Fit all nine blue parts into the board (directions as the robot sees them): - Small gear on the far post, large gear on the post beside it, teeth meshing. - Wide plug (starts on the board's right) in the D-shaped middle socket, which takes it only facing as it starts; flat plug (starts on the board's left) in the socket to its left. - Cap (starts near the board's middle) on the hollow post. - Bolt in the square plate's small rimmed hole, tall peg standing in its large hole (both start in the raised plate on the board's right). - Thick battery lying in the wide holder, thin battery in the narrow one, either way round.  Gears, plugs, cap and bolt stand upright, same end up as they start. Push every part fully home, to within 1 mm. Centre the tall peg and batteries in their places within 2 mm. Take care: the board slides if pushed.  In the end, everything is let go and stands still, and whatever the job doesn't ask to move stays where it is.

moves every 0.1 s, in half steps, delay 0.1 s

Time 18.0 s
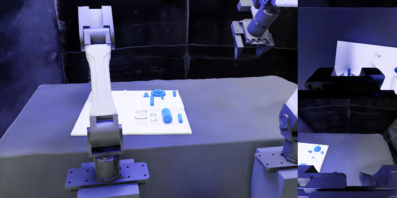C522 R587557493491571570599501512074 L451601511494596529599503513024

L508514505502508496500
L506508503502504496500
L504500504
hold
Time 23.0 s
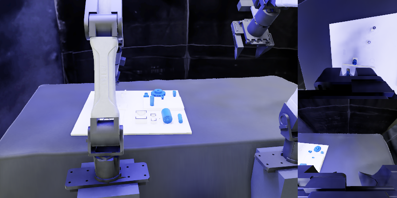C522 R587557493491571570599501512074 L456600494476594522597525499007

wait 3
L498504500
L496506498498498500494
L496510496
L496512496496498500494
L496516496494498499494
L497518494494498499494
L497518494494498499494
L497518494494498499494
L497518494494498499494
L497518494494498499494
L497518494494498499494
L499518494494498499494
L498516496494500499494
L500514496
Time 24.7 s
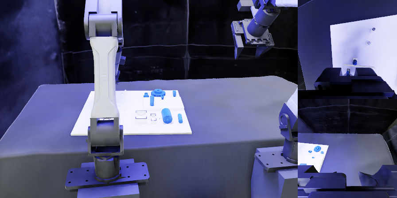C522 R587557493491571570599501512074 L456600494476594523597525499007

L500508496
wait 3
L502500504
L501500508502500500494
L502500514
L502500518504500498494
L506502517504500496494
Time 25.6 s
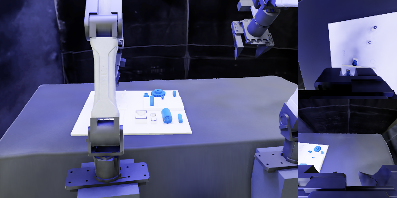C522 R587557493491571570599501512074 L456601494476595521597525499007

L513502511503500494494
L519504510503500492494
L523504511501502490494
L521502508506502483494
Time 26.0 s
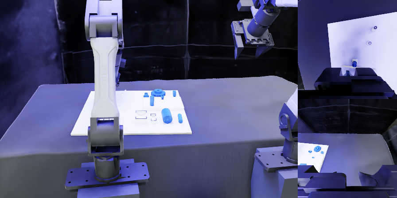C522 R587557493491571570599501512074 L456602494476595521597525498007

L517502508511500473494
L515504506514500465494
L518504504517502458494
L516504504519502456494
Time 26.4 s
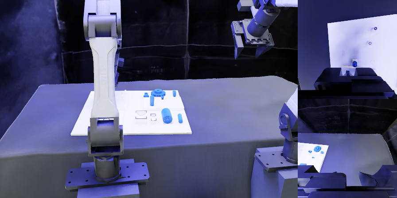C522 R587557493491571570599501512074 L456602494482596522598519500007

L514504502519504456494
L512500501514504467494
L506500499510504481494
L502502496505504492494
